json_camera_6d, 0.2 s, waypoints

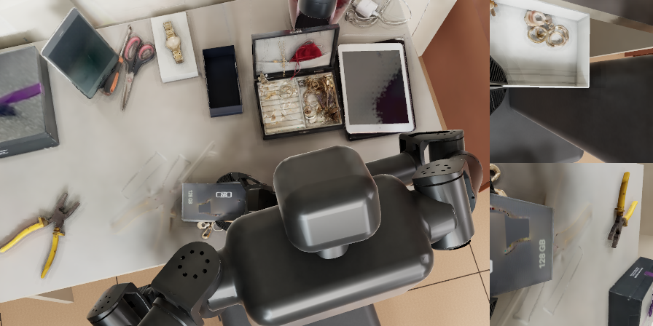R -71 94 1484, -88 3 47, 3 -99 12, 88. L -64 302 1484, 60 8 80, 22 94 -26, 2. Camera 1497, 0 -26 -97
{"right": {"position": [-0.071, 0.094, 1.484], "rotation": [-0.473, -0.119, -0.873, 0.029, -0.992, 0.120], "gripper": 0.088}, "left": {"position": [-0.064, 0.302, 1.484], "rotation": [0.769, -0.336, -0.545, 0.222, 0.938, -0.264], "gripper": 0.002}}

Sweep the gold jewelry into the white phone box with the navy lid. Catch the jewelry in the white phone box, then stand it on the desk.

{"right": {"position": [-0.072, 0.100, 1.485], "rotation": [-0.477, -0.106, -0.872, 0.003, -0.993, 0.119], "gripper": 0.081}, "left": {"position": [-0.062, 0.301, 1.483], "rotation": [0.768, -0.331, -0.549, 0.222, 0.941, -0.257], "gripper": 0.000}}
